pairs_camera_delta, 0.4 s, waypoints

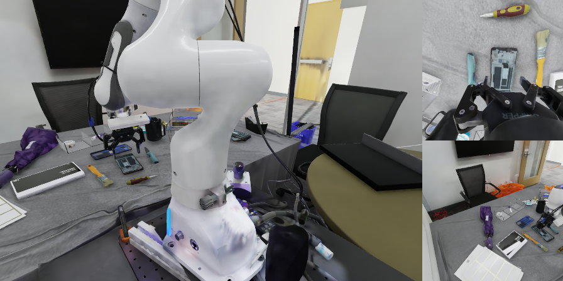R -338 60 875, 0 93 38, -83 21 -52, 88. Camera 433, 0 -92 -38

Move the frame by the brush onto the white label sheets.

position x=-1 y=+32 z=+14 rotation rx=+0.0 ry=-0.1 rz=+0.0
